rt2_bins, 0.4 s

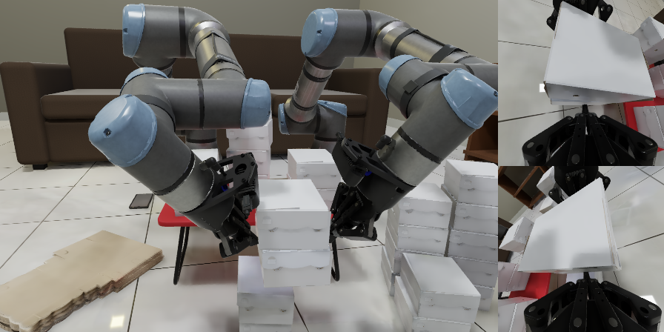R 698 -147 283, -39 56 -73, 86 -5 -50, 0. L 706 -8 287, -33 -44 -84, -94 5 34, 1. Camera 1203 -216 569, -95 12 -28, 12 99 1

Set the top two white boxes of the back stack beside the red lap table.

0 140 122 114 128 128 128 255 139 122 114 128 128 128 254
